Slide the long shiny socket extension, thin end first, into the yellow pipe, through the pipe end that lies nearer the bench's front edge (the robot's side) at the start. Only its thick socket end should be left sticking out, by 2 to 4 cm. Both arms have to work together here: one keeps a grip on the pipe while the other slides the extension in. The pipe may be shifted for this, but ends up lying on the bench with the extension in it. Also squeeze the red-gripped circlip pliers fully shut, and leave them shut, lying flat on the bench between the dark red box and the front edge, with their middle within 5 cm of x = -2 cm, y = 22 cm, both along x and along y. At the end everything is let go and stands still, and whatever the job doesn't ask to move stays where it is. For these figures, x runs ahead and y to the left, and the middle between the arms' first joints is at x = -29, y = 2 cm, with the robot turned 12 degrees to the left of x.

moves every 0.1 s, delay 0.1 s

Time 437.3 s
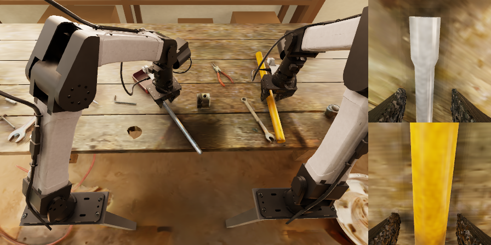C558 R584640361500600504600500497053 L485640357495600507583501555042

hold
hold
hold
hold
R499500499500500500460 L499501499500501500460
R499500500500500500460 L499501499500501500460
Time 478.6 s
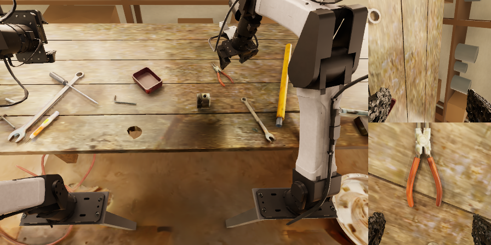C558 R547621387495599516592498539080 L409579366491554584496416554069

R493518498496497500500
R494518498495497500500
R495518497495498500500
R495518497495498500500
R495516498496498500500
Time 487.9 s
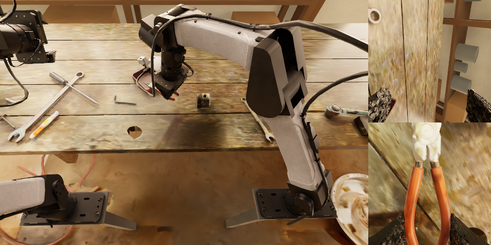C558 R490623351490599507552500585040 L409579366491554584496416554069

R467503473502475505490
R470515478502478505490
R476521484501483505490
R485529490500490503490
R490531496500494503490
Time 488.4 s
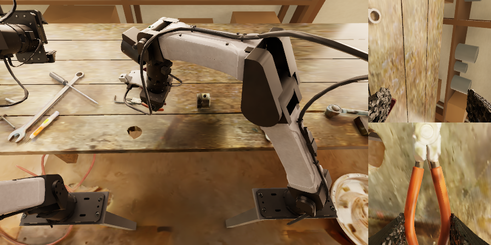C558 R480625341485599505527500596040 L409579366491554584496416554069

R492531499500497503490
R493530498500498502490
R493527499
R493525498
R494525497
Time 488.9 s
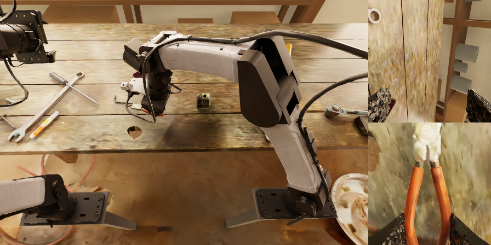C558 R480632341484599505525499597040 L409579366491554584496416554069

R495525496
R496525496
R496525496
R497524495
R497520495
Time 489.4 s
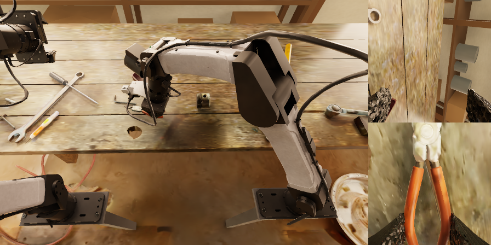C558 R479636342483598506525498597040 L409579366491554584496416554069

R497518495
R497516495
R497515495
R498515494
R498515494
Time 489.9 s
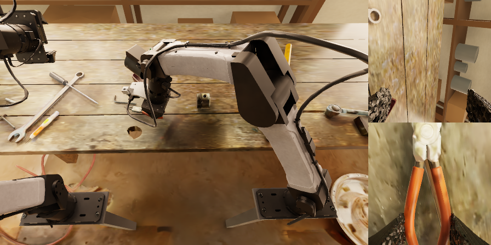C558 R479637342483598506525498597040 L409579366491554584496416554069

R498514494
R498509495
R498503498
hold
hold
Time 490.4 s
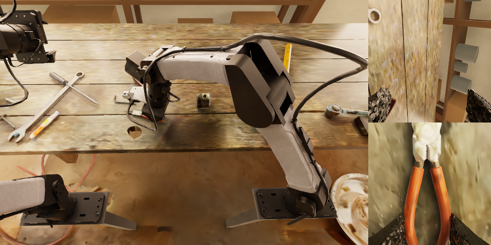C558 R478641341483598504524500597040 L409579366491554584496416554069

hold
hold
R501500500500500500523
R501500500500500500523
R501500500500500500521
R502499499
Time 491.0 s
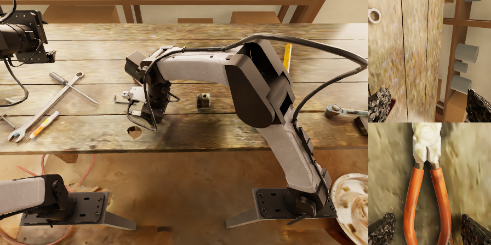C558 R478641341482598504523500597061 L409579366491554584496416554069

R502499499
R502499499
R502487499
R502474499
R504453498
R505432497
R505427498
R508429496
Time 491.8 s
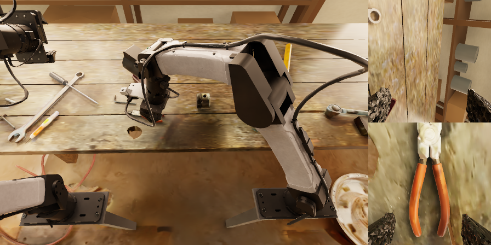C558 R478634341484599503523501597061 L409579366491554584496416554069

R509446495
R509462496
R507474497
R505477499
R503476501
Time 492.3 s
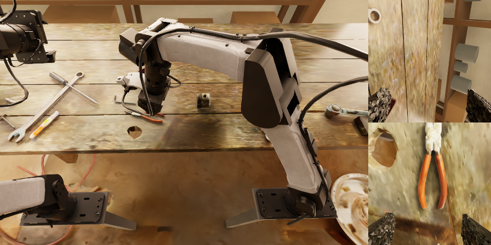C558 R479624339484599502523501597061 L409579366491554584496416554069

R501476501502500502500
R501477502503500503500
R501481502502500503500
R501489502
R501498501
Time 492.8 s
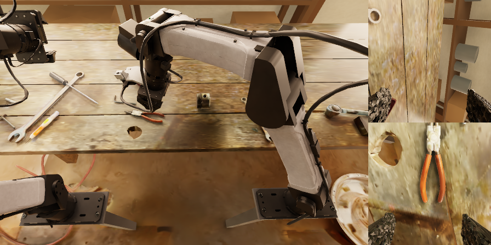C558 R480618339482598504523500597061 L409579366491554584496416554069

R500505501
R500506500
R500506500
R500506500
R500506500
R500506500
R500506500
R500506500
R500506500
R500505500
R501506500
R501505500
R501505500
R500505500
R501505499
R501505500
R500503500
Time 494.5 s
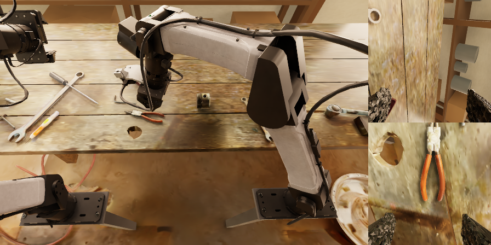C558 R480617339482598504522500597061 L409579366491554584496416554069

R500502500
hold
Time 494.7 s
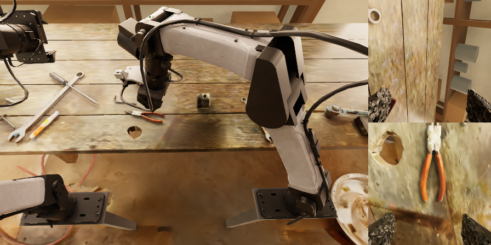C558 R480618339482598504522500597061 L409579366491554584496416554069

done
